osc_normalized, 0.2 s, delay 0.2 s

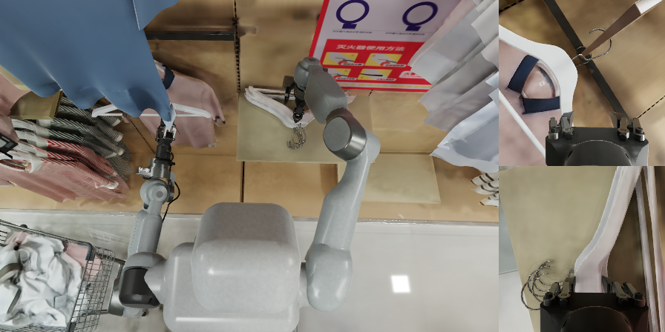R 652 -217 87, 0 0 -100, 98 -20 0, 46. L 554 250 302, 97 -8 25, -25 -54 81, 65. Camera -9 -47 1312, 34 2 -94, 2 -100 -1

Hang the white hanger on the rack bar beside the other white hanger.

[0.000, 0.000, 0.000, 0.000, 0.000, 0.000, 0.98, -0.043, -0.029, 0.034, 0.071, -0.184, -0.055, -0.46]
